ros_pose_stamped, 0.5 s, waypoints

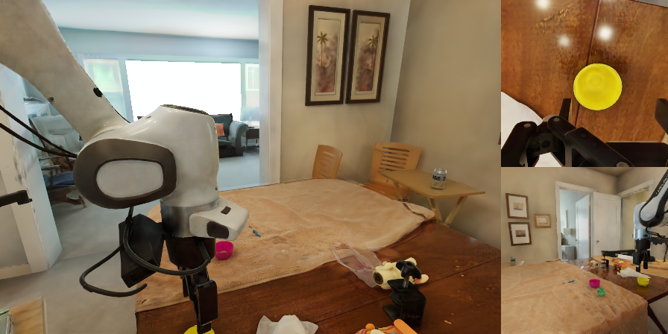R 353 -131 85, -3 1 -100, 21 98 1, 84. Camera 202 -455 441, 63 73 -27, 75 -66 -1
pose: {position: {x: 0.3526, y: -0.1312, z: 0.0854}, orientation: {x: -0.103, y: -0.995, z: -0.006, w: 0.015}}
gripper: {position: 0.0837}

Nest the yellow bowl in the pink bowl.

pose: {position: {x: 0.3453, y: -0.1429, z: 0.0863}, orientation: {x: -0.086, y: -0.996, z: 0.000, w: 0.001}}
gripper: {position: 0.0836}
